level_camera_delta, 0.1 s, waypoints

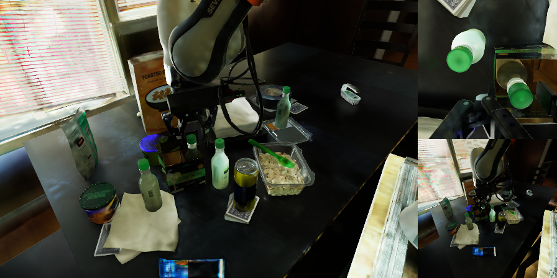R -57 400 534, 2 100 -1, -95 2 -31, 52. Camera 560, -2 60 80, 100 4 0

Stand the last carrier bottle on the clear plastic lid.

R496501502501499502499
